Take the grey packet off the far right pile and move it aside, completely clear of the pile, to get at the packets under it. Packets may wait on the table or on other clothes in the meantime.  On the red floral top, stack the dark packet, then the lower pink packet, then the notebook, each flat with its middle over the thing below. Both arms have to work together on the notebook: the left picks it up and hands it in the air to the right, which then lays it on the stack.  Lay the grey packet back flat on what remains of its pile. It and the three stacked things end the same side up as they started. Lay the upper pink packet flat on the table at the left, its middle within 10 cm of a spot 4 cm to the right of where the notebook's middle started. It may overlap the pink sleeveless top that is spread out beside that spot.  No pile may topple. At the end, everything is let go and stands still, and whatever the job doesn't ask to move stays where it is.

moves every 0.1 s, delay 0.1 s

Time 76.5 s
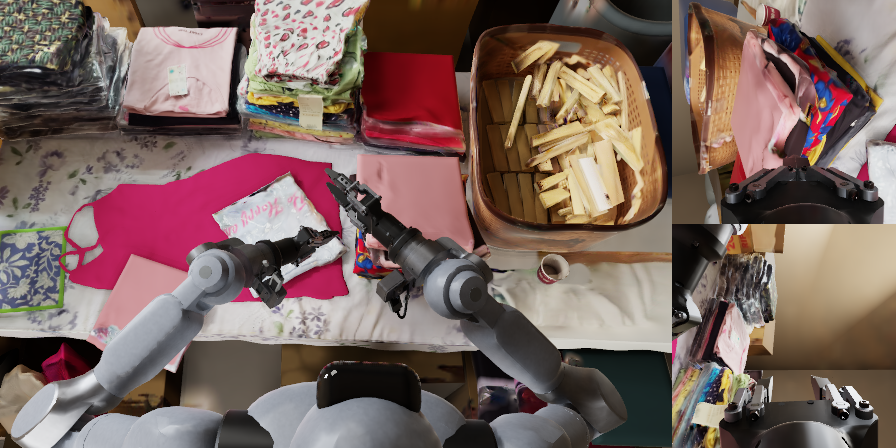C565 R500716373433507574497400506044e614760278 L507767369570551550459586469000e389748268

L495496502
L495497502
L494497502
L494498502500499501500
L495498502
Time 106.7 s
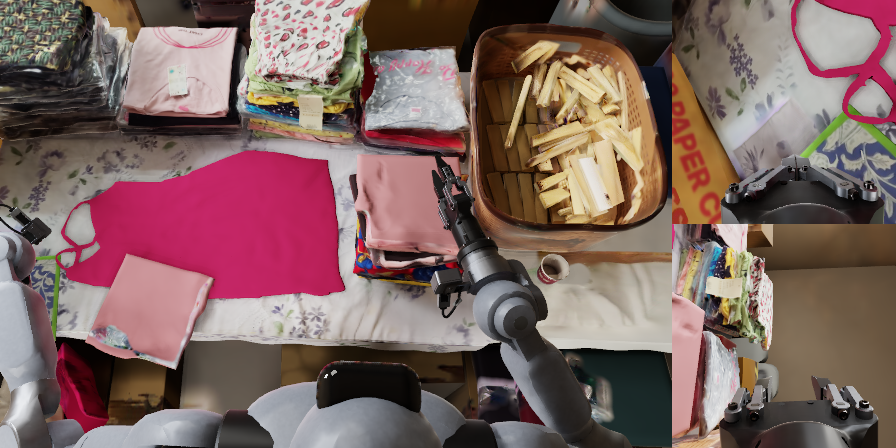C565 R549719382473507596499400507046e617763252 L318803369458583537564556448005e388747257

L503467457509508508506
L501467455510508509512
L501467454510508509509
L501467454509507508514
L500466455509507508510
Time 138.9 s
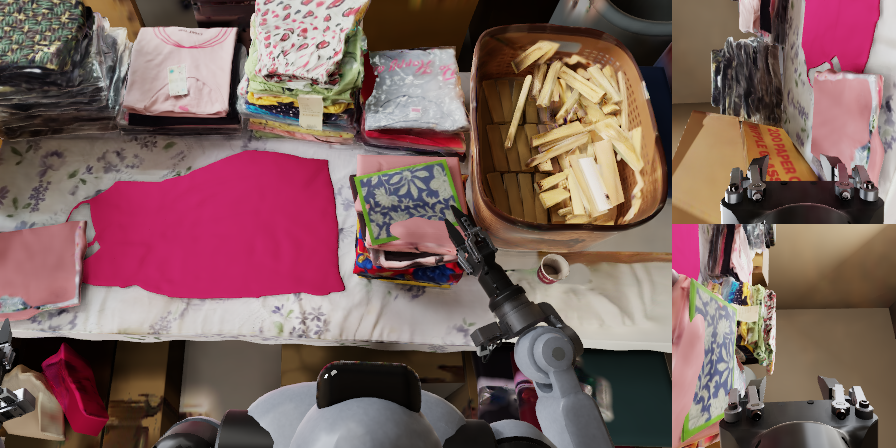C565 R557736365455498589501400499060e618752213 L336771328475536590511593466059e406720188

hold
hold
hold
hold
hold
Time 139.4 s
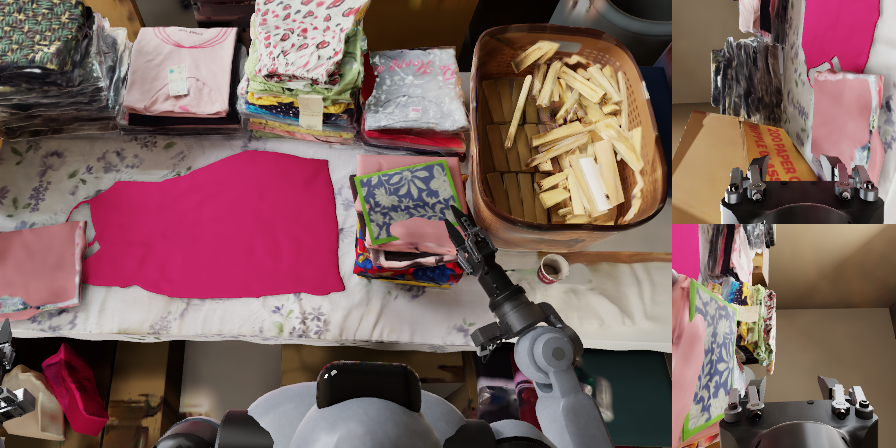C565 R557736365455498589501400499060e618752213 L336771328475536590511593466059e406720188

done
